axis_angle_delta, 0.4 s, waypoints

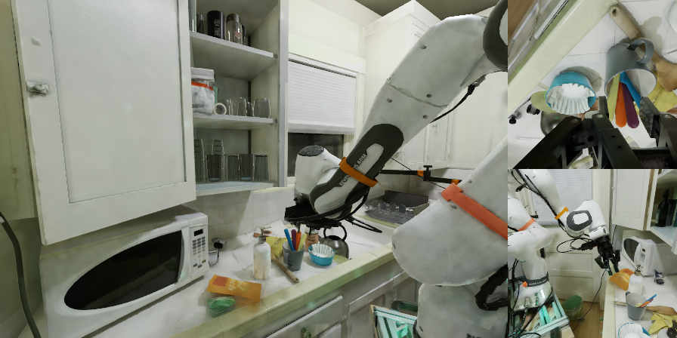R 315 -272 217, 11 -47 -88, 99 8 8, 37. Camera 207 454 516, 39 -91 -9, -92 -39 -1

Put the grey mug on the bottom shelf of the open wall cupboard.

position: 1.8 -7.1 -10.1; rotation: -0.35 -0.24 -0.90 19.5; gripper: 3.8
